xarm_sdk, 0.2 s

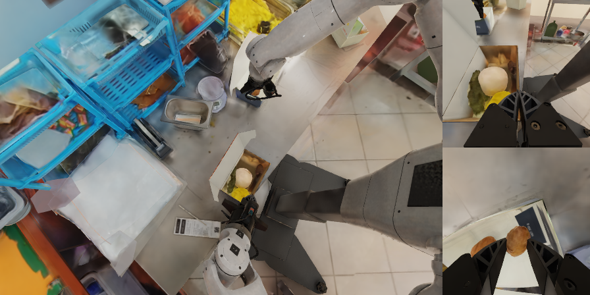R 453 -293 46, 3 -22 -97, 53 83 -17, 30. L 306 117 61, -9 -70 -70, -99 12 0, 3. Camera 392 191 770, 11 -26 -96, -91 -41 1
right.set_servo_cartesian([453.2, -292.8, 46.2, -169.9, 8.1, 149.1])
right.set_gripper_position(280)
left.set_servo_cartesian([306.1, 117.1, 61.0, 179.8, -45.3, -96.8])
left.set_gripper_position(29)

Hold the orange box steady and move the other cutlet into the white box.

right.set_servo_cartesian([453.0, -292.8, 42.9, -169.9, 8.0, 149.1])
right.set_gripper_position(413)
left.set_servo_cartesian([306.2, 117.0, 61.0, 179.8, -45.2, -96.8])
left.set_gripper_position(0)
